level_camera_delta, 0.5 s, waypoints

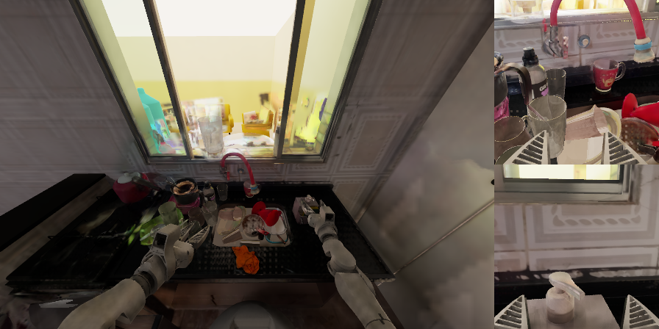R 362 607 542, 11 17 98, 99 -1 -11, 95. L -189 512 326, 21 46 86, 97 1 -24, 52. Base. Camera 743, 0 55 84, 100 0 0

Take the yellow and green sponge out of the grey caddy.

R500496453464483501501 L500500500500500500499 B500500500
